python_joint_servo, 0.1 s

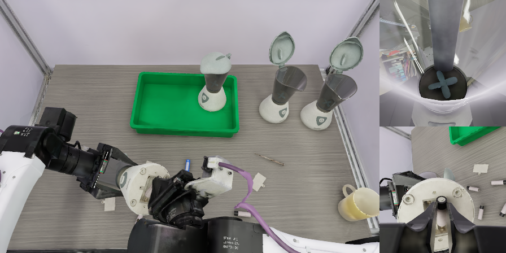R joints 83 91 99 -59 60 94, 173 59 321, 89 22 -40, -12 -74 -66, 13. L joints -5 79 75 -82 46 -69, 207 142 250, -1 -73 -68, 89 -32 33, 61. Camera -3 7 850, 50 -1 -86, -1 -100 1
right.servo_j([1.457, 1.594, 1.722, -1.034, 1.040, 1.634])
right.gripper.move(0.013)
left.servo_j([-0.079, 1.379, 1.310, -1.423, 0.809, -1.208])
left.gripper.move(0.061)

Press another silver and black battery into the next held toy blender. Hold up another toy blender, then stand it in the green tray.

right.servo_j([1.502, 1.613, 1.688, -1.077, 0.967, 1.701])
right.gripper.move(0.000)
left.servo_j([-0.079, 1.372, 1.303, -1.427, 0.831, -1.211])
left.gripper.move(0.021)
